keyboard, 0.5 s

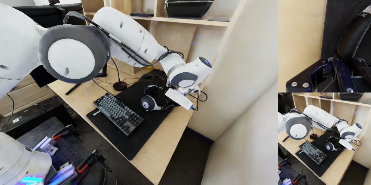R 195 515 482, -24 95 18, -78 -30 55, 18. Camera 548, 0 65 76, 100 1 0

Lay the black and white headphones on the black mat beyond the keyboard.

> f11 w1 x17
